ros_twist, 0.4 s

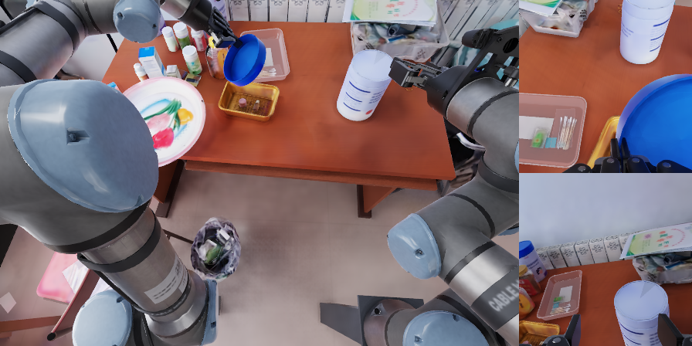R 496 -259 368, 88 18 -43, 8 -97 -22, 70. L 687 118 258, 18 -61 -77, -96 -26 -2, 4. Camera 69 1 770, 41 6 -91, 6 -100 -4

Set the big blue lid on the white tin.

right_twist: {linear: {x: 0.080, y: 0.073, z: -0.033}, angular: {x: 0.18, y: -0.39, z: 0.00}}
right_gripper: {position: 0.063}
left_twist: {linear: {x: 0.055, y: -0.239, z: 0.074}, angular: {x: -0.50, y: -0.10, z: -0.03}}
left_gripper: {position: 0.000}
